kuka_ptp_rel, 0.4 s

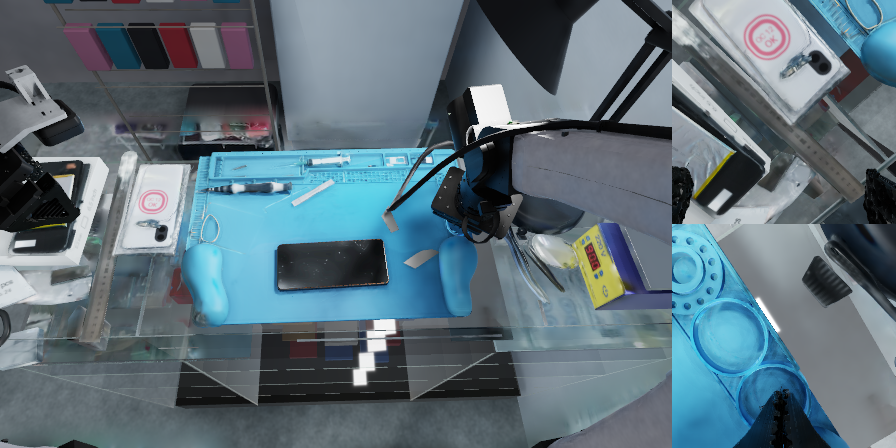R joints 8 102 59 -32 12 37, 356 -218 30, 27 -18 -95, -52 -86 2, 3. L joints 23 99 87 -71 14 66, 327 325 156, 19 -19 -96, -70 -71 0, 86. Camera 54 -2 561, 48 -3 -87, -3 -100 2

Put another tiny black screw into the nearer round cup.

R: PTP_REL {A1 0.02, A2 0.04, A3 -0.11, A4 0.10, A5 0.01, A6 0.02}
R: GRIP(1.1)
L: GRIP(86.0)
